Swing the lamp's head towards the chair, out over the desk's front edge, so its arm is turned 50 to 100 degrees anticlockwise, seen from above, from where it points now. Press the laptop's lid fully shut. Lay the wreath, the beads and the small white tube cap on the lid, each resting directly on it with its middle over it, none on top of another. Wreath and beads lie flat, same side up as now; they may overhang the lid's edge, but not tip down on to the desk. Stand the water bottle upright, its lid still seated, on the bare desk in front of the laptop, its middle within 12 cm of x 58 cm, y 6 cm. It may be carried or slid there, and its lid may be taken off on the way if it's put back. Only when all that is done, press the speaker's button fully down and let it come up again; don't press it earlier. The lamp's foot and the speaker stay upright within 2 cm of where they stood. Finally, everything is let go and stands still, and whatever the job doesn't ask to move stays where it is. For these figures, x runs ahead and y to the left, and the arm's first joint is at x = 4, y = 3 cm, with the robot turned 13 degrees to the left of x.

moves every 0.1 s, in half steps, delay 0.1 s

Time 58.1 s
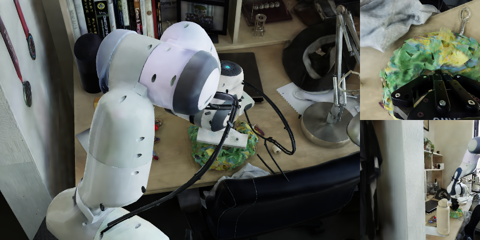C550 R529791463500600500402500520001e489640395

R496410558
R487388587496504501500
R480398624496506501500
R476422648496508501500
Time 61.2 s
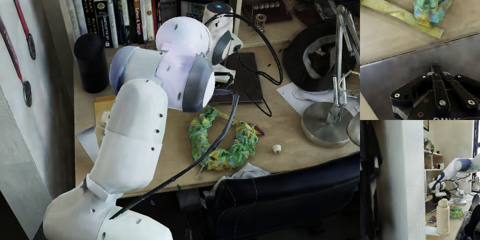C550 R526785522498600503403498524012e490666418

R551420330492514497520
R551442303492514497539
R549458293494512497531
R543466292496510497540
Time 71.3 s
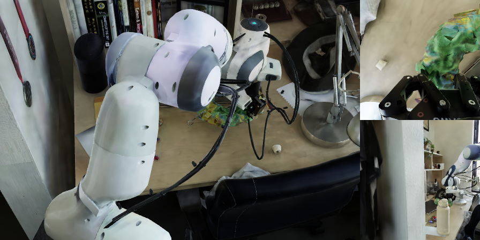C550 R549776492502600500445502583048e491651406

R519514648501578506490
R516528628501556506490
R514540609501534506490
R511546576501516504490
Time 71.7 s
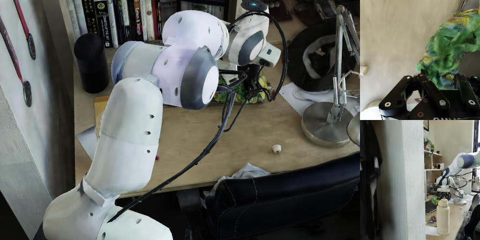C550 R551778510502600499473501596048e492663416

R507548552501508506490
R504542531501504506490
R499536518501504506490
R498522512501502506490
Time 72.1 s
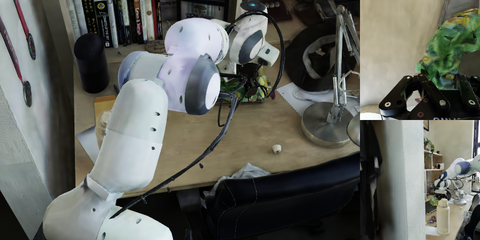C550 R552784515503600499475502597048e493672420

R497512510501502506490
R497504510503502507490
R495504507503502508490
R493504505501502508490
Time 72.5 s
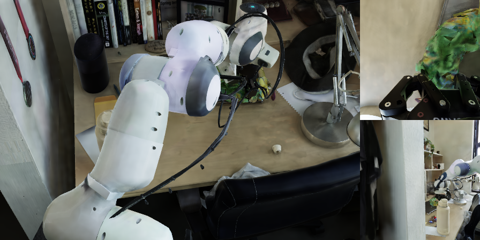C550 R552785516504600499476502597048e494674421

R493506505501502508490
R495504503501502506490
R499504504
hold
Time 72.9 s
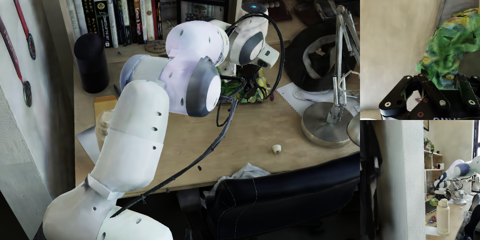C550 R552786516501600499477501597048e494675421

hold
hold
hold
R498500500500496500536
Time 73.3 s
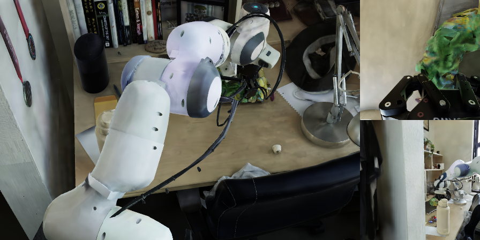C550 R552786516500600499478501598048e494676421

R498500500500498500536
R498500500500498500536
R498500500500498500529
R498500500500500500520
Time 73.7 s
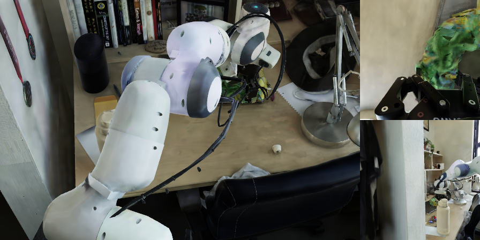C550 R552786516500600499477501597068e494676421

R498500500500500500511
hold
hold
hold
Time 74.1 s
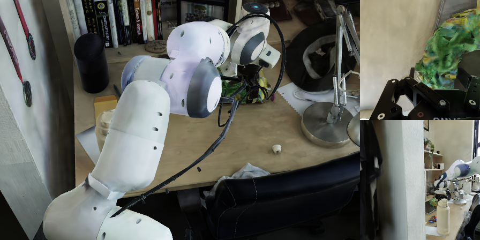C550 R552786516500600499476501597084e494675421

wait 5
R500472498
R500444498
R510408473500500500496
R518378446
R535402396498500500488
R548438351498498500492
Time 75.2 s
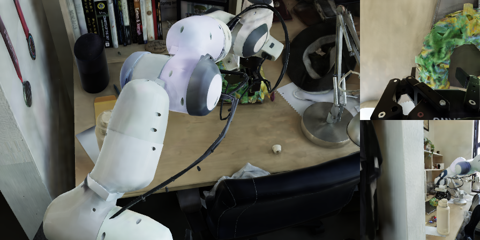C550 R555773515500600501477499597078e495668417

R552480322496496499486
R554508314498496500493
R549520315498496498486
R544520321500496498492
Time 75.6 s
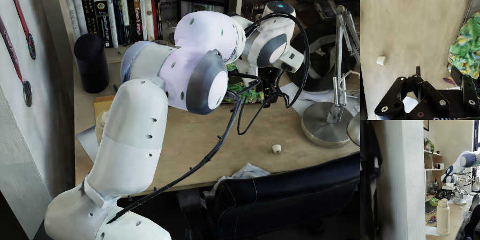C550 R564772494499600499476500597064e496658410

R540520334503498496487
R536518348503498496492
R525524384503498496495
R514532417
